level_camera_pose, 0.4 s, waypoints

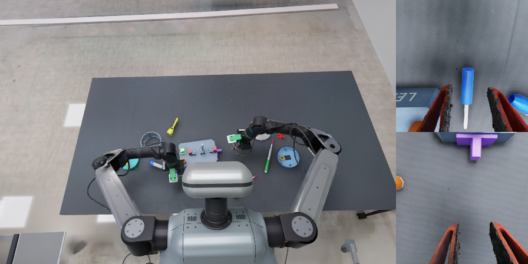R 190 1068 395, -26 97 -2, -13 -1 99, 23. L -145 1138 275, 1 99 -13, -100 0 -9, 32. Camera 1189, -2 92 40, 100 2 0
R548767349474597498487499599023 L464784319501599487400500491032

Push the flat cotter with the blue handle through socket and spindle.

R547767349474597498487499599024 L464794318501599487400500491032
